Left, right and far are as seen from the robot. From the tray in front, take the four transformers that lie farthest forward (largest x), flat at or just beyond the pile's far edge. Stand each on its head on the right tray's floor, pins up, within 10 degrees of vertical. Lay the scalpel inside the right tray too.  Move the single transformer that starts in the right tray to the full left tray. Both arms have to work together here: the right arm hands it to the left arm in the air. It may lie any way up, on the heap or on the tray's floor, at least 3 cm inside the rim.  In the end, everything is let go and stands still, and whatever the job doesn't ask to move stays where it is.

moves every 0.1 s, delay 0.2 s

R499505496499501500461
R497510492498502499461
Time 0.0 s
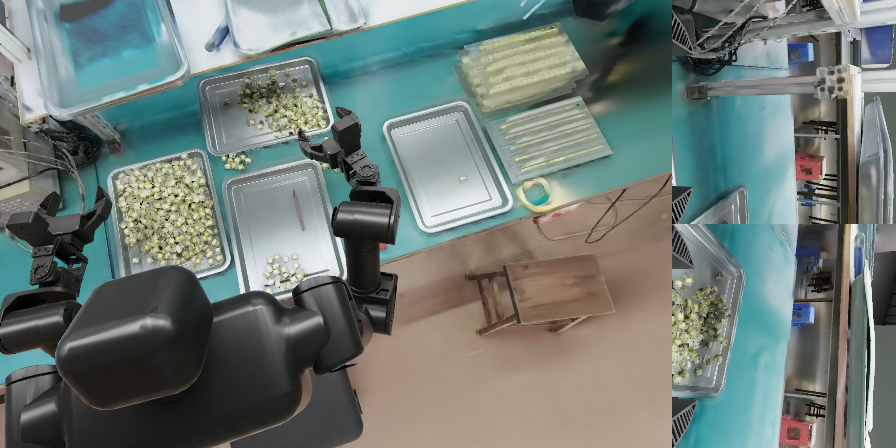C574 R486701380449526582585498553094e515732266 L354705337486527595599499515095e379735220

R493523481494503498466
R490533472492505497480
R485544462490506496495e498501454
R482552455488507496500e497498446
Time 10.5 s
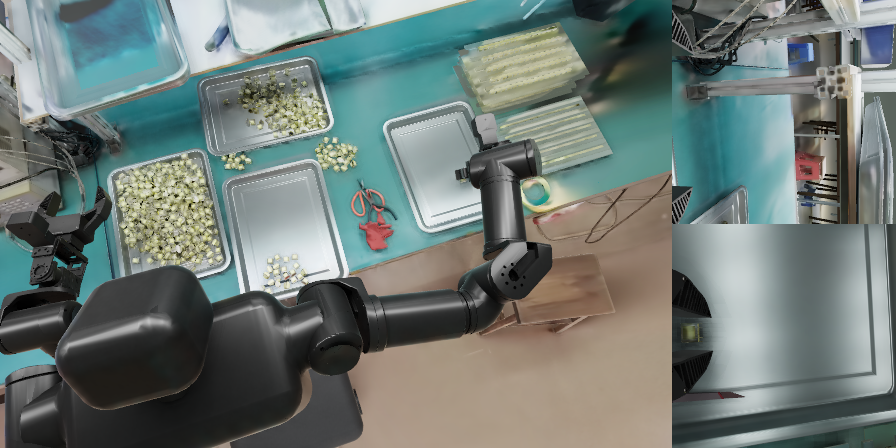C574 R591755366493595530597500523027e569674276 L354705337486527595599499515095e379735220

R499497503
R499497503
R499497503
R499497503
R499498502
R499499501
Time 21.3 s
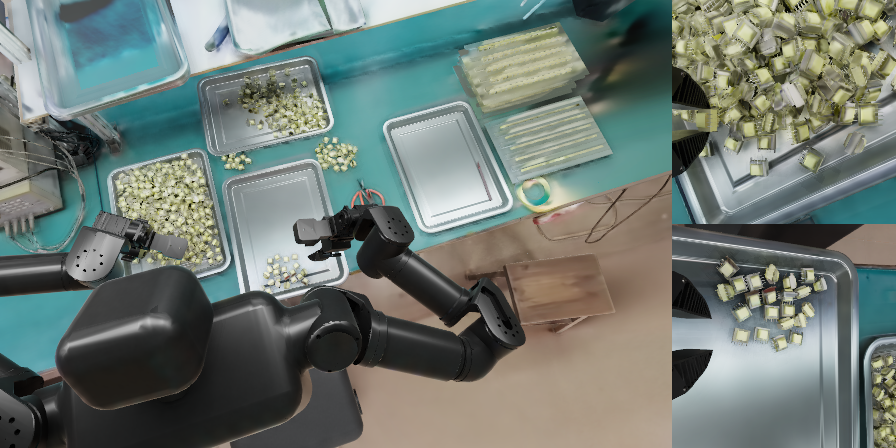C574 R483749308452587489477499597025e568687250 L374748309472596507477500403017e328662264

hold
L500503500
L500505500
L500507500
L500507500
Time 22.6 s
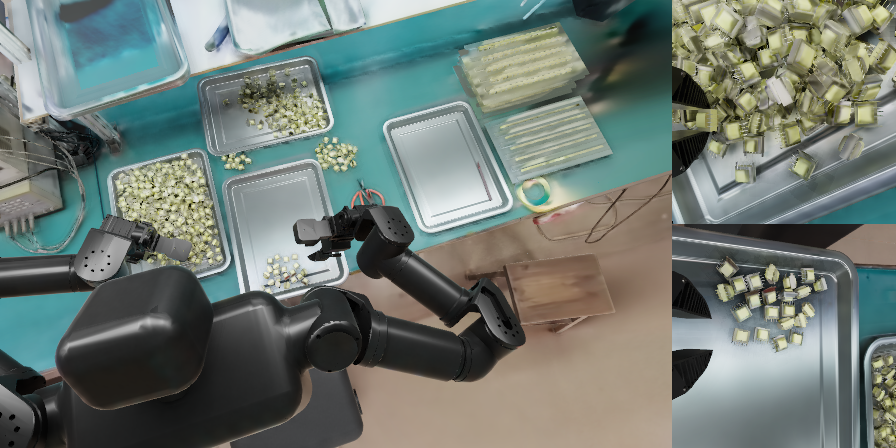C574 R483749308452587489477499597025e568687250 L374753309472596507477500403017e329666265

hold
L500500500
L499499499
hold
R499500500500497500500 L500499499500500500514
R497500500501495499500 L500499499500500500511
R495500500504489497500 L500497500500500500508
R493500499506483496500 L499495500
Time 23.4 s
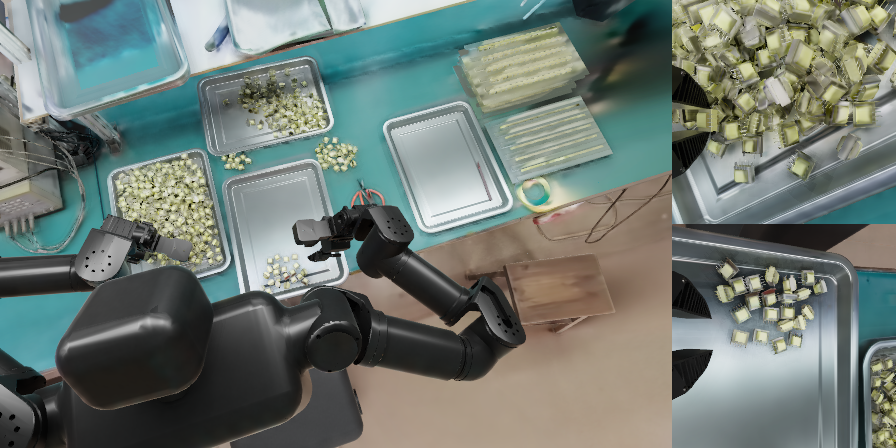C574 R483749307452587488474499597025e568686252 L374753309472596507477500403021e329665265

R490499499507478495500 L499489500
R490500500509474494500 L500483500
R489500499510473493500 L497477502500498496500
R489501499509473493500 L493473503500497493500
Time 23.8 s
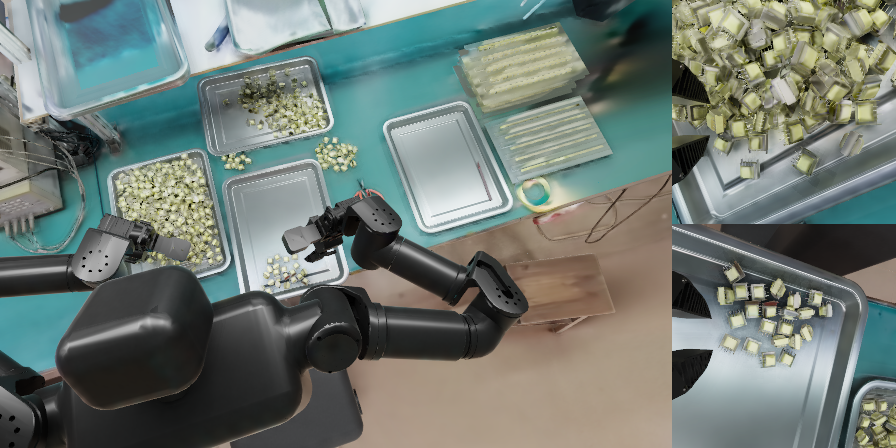C574 R480749307460590484454495588025e570681262 L374751308472596507477500403026e329664265

R489500498509472493500 L486471507500494487500
R491500499509472492500 L483471509499492482500
R491500498509472492500 L477470513499489478500
R490500498509472492500 L475470514499488476500
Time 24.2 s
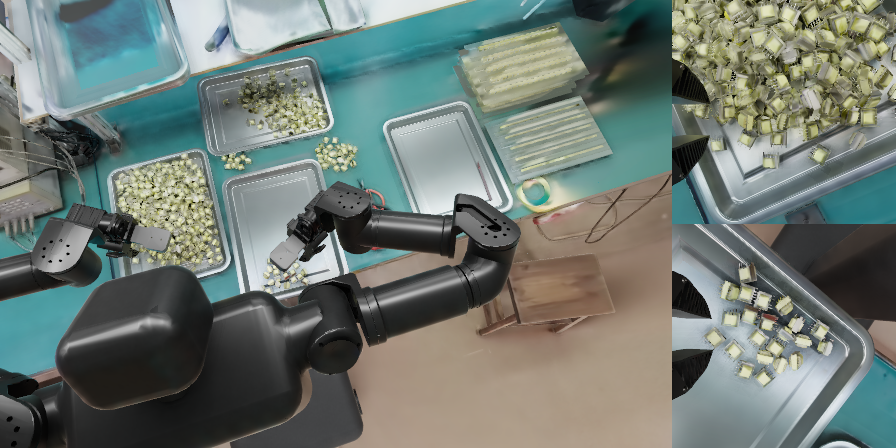C574 R475750306475596485422489562025e567664286 L372741309482598504480500402026e323661255

R488500497509472493500 L475474514499488480500
R487500498509472494500 L478478512499490483500
R489503497507476494500 L486485508499494488500
R491506498506481495500 L489491506500496493500
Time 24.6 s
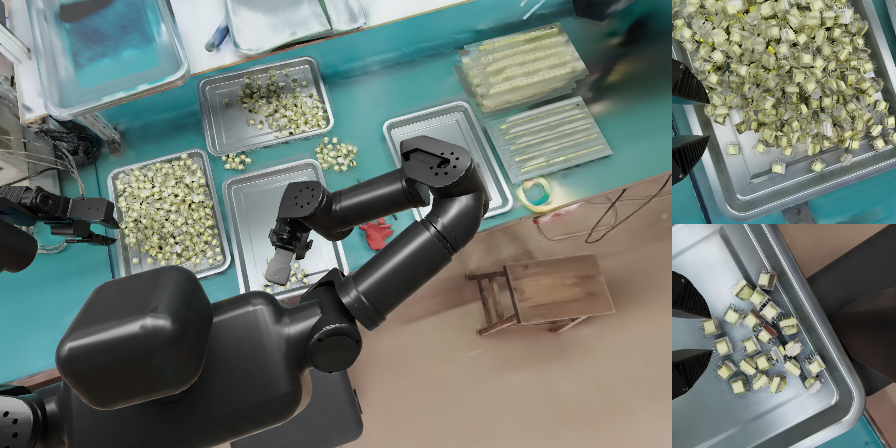C574 R470750306492599493402494519025e548642310 L362729313517599500497501400026e316662237

R494509499504487497500 L497496501500498497500
R496511500502493498500 L498499500
R498509501501497499500
R499506501
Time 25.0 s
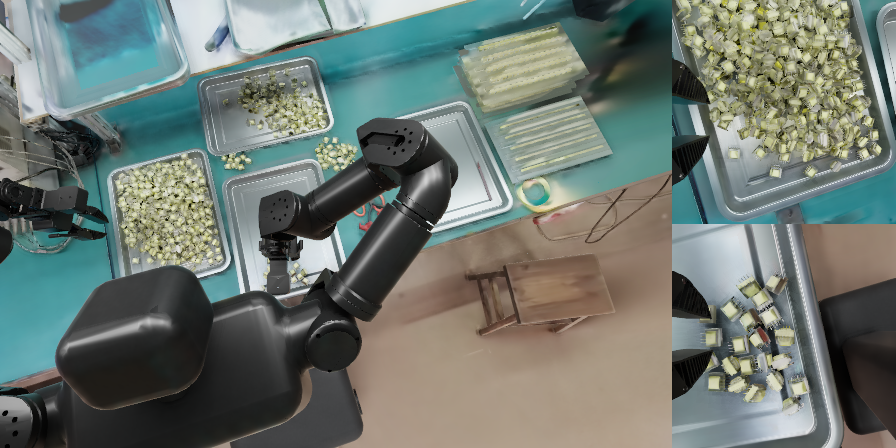C574 R467753305499600499400499494025e535638319 L359726315526597501503500400026e315662234

R500503502
hold
hold
hold
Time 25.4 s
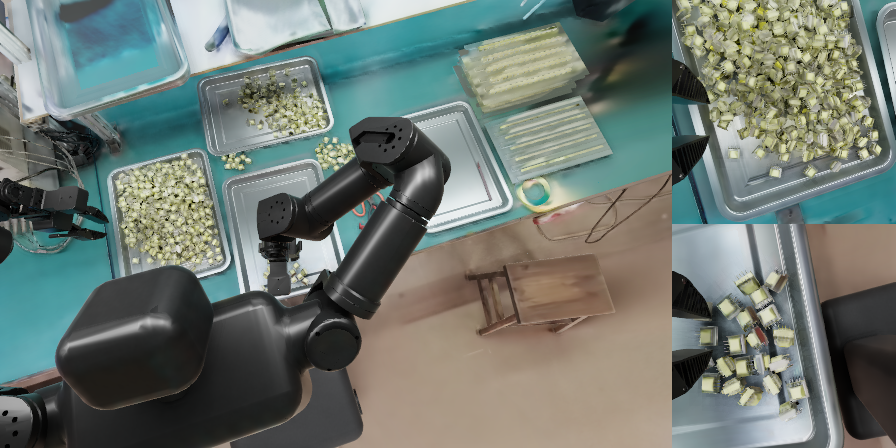C574 R467755305500600500400500493025e532639320 L359726315526597501503500400026e315662234

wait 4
R499502500500500500488
R498504500500500500488
R498504501500501500491
R498503501
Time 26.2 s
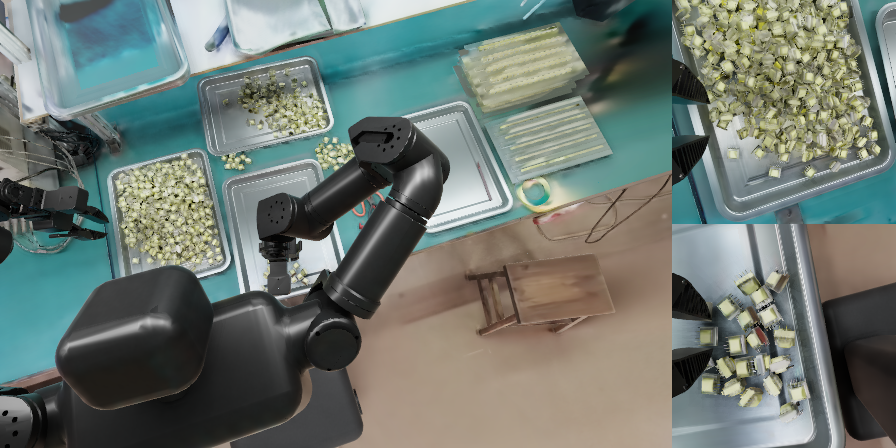C574 R467756305500600500400500493020e532639321 L359726315526597501503500400026e315662234

R499503501
R499502501
R499502501
R499502500
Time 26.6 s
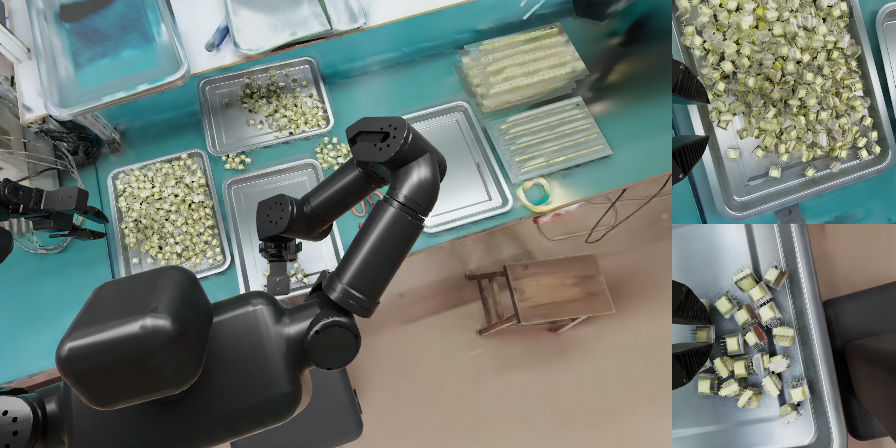C574 R466757305500600500400500493014e531640321 L359726315526597501503500400026e315662234

R499502500
R499502501
R499502501
R500500500
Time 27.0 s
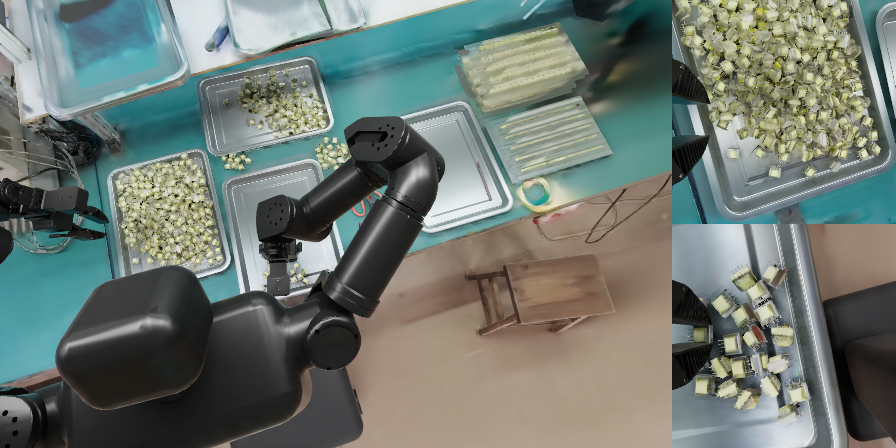C574 R466758305500600499400500493014e530641322 L359726315526597501503500400026e315662234

hold
R500499500
R501498500
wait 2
R499500500
R499501501
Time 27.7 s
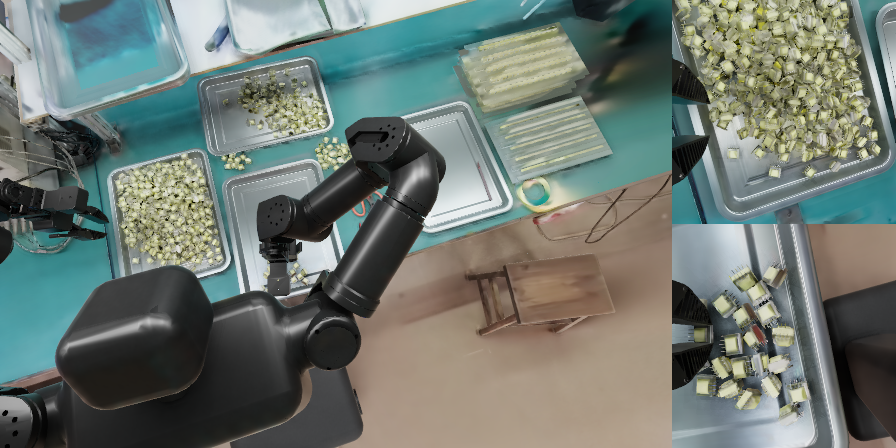C574 R466758305500600500400500494014e531641322 L359726315526597501503500400026e315662234

R499501501500499500486
R499501501500499500486
R499500501500500500489
R499500501500500500489
R499499501500500500489
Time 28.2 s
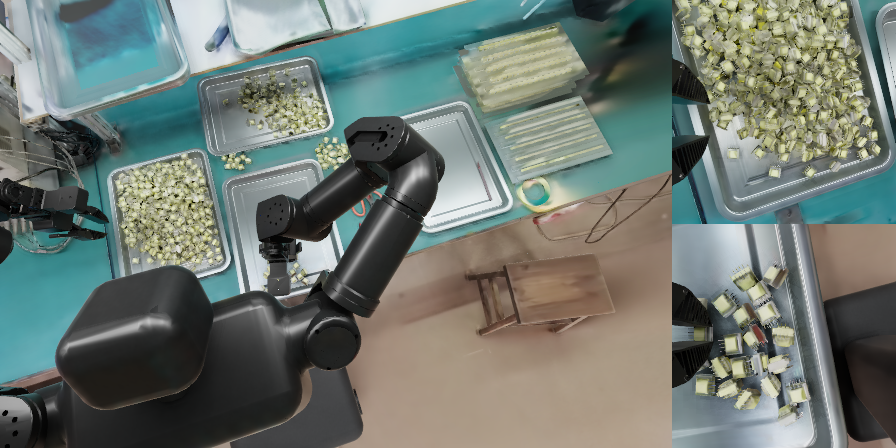C574 R466758305500600500400500493012e530641322 L359726315526597501503500400026e315662234

hold
R500498502
R499497505
R498498512
R497498518
R496499520
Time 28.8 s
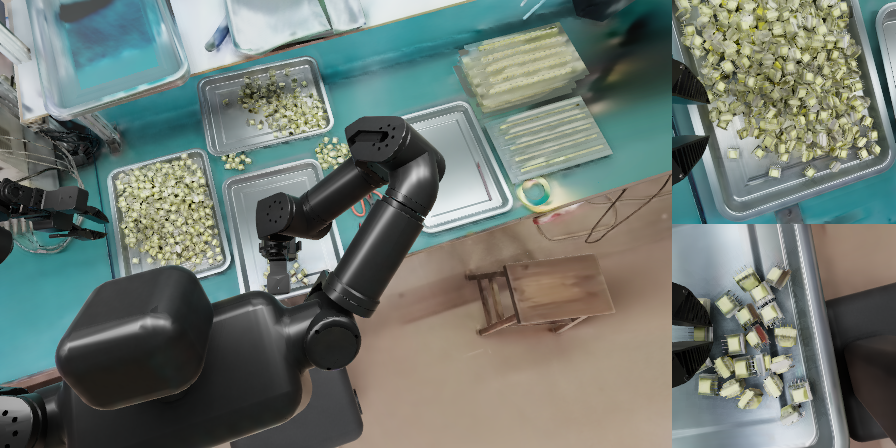C574 R466757306500600499400500492011e530641322 L359726315526597501503500400026e315662234

R496500519
R497500512
R498500506
R499500502501500500518
